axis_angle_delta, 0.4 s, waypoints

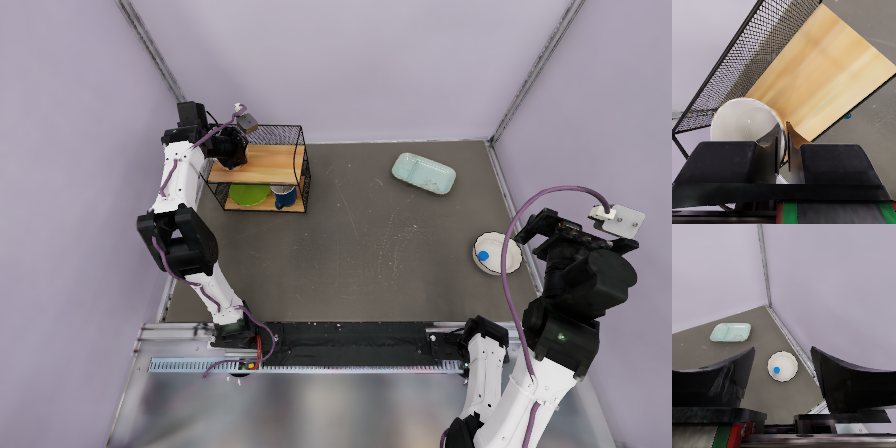R 191 -394 341, 90 -42 -9, -42 -91 0, 91. L 474 354 212, 61 -37 -70, -68 -70 -22, 9. Camera -104 20 854, 49 6 -87, 5 -100 -3

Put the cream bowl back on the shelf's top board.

right position: 0.0 0.0 0.0; rotation: 0.14 -0.06 0.99 0.1; gripper: 9.1
left position: -0.2 -0.1 0.1; rotation: -0.83 0.49 -0.28 0.6; gripper: 0.0
